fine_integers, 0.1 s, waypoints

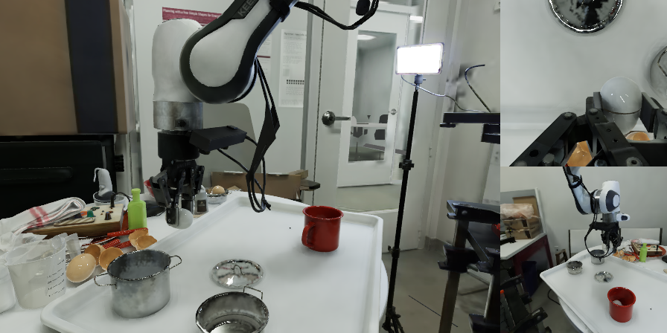R 680 33 115, 2 0 -100, 2 100 0, 39. Camera 345 485 323, 38 -90 -20, -92 -39 1
68035,3337,11454,361,31223,22,3905

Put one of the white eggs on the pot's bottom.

67444,6492,13155,-702,31462,-16,2
